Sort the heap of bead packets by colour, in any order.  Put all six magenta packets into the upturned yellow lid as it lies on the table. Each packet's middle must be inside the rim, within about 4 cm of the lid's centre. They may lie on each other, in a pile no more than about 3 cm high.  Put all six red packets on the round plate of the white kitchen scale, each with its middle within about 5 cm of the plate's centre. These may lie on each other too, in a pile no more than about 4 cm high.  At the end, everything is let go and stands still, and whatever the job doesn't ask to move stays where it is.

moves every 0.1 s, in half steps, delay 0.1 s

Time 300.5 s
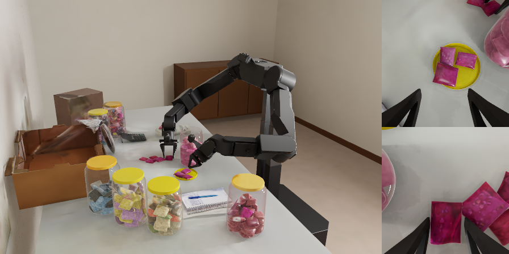C520 R471700677500589454400500501041e496632768 L503680618446578531551501586063e606647598

R504504501501500498485
R504504501501502498485
R504504501501500498485
R504504501500500500492
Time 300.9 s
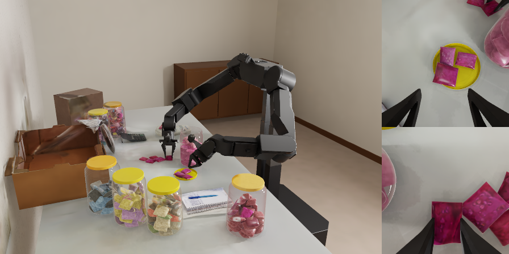C520 R471700677500589454400500501032e496632768 L503680618446578531551501586063e606647598

R502504501500500500492
R504504501501500498492
R504504501
R502504501
R502504501
R502504501
R501504503
R501504503
R501504503
R501504503
R501504503
R502504501
R501504503
R501504503
R502470501
R501436503
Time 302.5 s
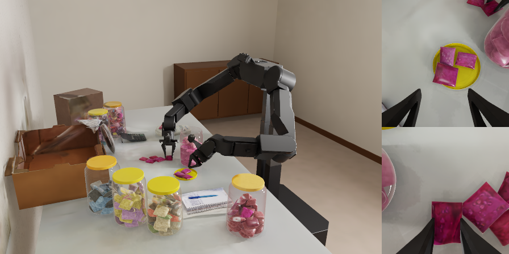C520 R471700678500590455400501502032e496632771 L503680618446578531551501586063e606647598

R517408530493498502490
R523390559485500505490
R538414601480500508490
R564450615479498505490
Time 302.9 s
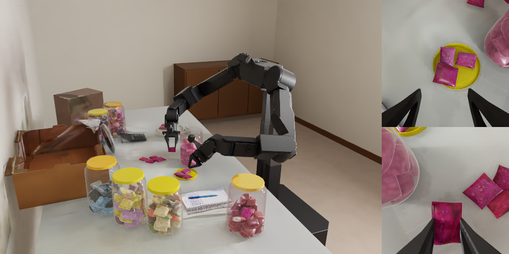C520 R479686691500586449400501503032e500630788 L503680618446578531551501586063e606647598

R588476620480496501490
R587476617480496503490
R596470586485496507490
R612472562491498507490
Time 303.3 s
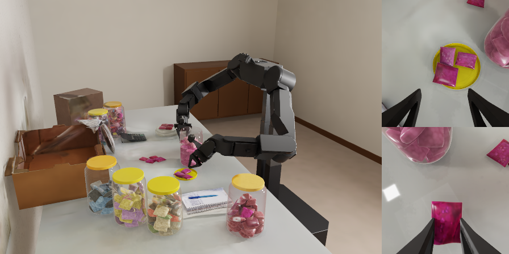C520 R494688711499582443400502504032e508631808 L503680618446578531551501586063e606647598

R627470485497494503490
R625470433504492501490
R609468382503490503490
R603468363504490501490
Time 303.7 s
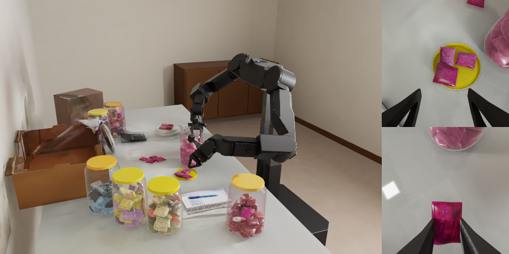C520 R517687700498586449400501505032e512640803 L503680618446578531551501586063e606647598

R589480379504490499490
R571486394504492501490
R543500422505498504490
R530510434503498503490
